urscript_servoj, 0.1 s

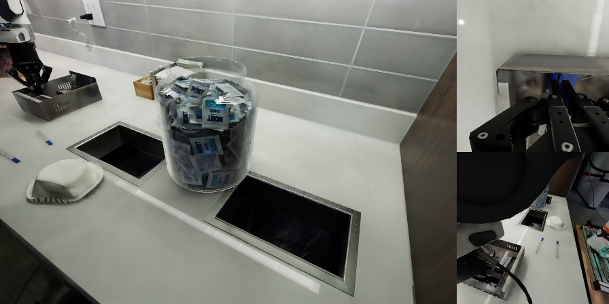R joints 17 35 30 -94 -15 119 134, 476 448 54, -13 -2 -99, 98 11 -13, 9. Camera 224 -541 395, 66 43 -61, 56 -83 3
servoj([0.3037, 0.6194, 0.5166, -1.6389, -0.2681, 2.0688, 2.3440])
rq_move(228)

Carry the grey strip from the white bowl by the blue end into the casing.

servoj([0.3099, 0.6414, 0.5061, -1.6440, -0.2754, 2.1021, 2.3456])
rq_move(255)
